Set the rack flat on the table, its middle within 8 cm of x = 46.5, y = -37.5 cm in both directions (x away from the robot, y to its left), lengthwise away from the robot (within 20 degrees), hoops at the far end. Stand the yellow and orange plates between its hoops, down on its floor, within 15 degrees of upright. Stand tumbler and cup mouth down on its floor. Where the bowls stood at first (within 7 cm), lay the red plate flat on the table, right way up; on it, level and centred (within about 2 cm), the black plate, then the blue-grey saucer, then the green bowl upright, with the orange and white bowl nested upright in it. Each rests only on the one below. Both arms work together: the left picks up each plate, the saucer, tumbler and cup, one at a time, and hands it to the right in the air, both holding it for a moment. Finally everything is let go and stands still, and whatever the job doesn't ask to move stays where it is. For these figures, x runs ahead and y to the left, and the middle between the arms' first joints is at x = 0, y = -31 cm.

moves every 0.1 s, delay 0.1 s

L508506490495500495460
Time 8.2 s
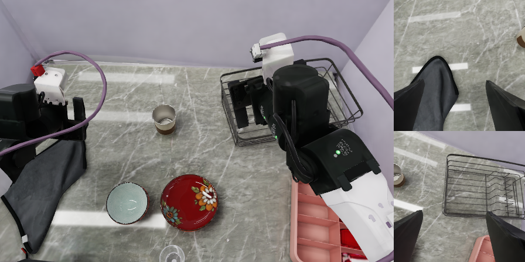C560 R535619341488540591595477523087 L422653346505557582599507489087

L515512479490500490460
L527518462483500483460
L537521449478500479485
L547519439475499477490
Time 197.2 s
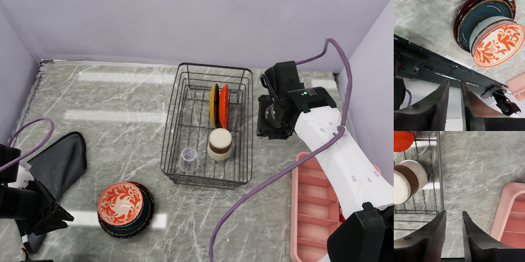C560 R550666342503590543600501491024 L428668286522596519569471566019

R503502492
R502500495
R501499498
hold
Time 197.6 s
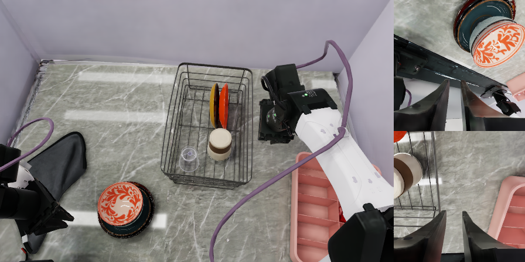C560 R551667340504592540600500491024 L428668286522596519569471566019

hold
hold
hold
hold
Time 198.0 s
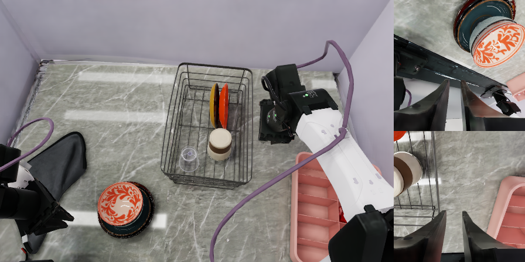C560 R551667340504592540600500492024 L428668286522596519569471566019

hold
hold
hold
hold
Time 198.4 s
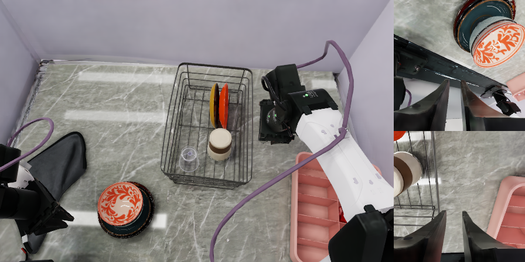C560 R551667340504592540600499492024 L428668286522596519569471566019

hold
hold
hold
hold
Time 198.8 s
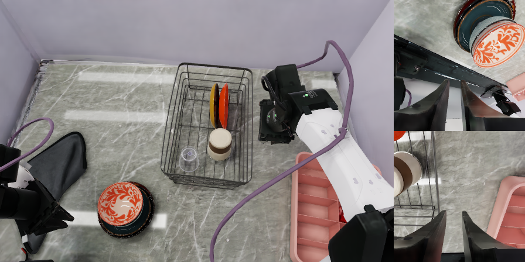C560 R551667340504592540600499492024 L428668286522596519569471566019

hold
hold
hold
hold
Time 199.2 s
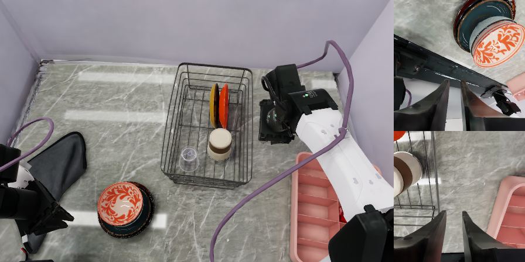C560 R551667340504592540600499492024 L428668286522596519569471566019

done
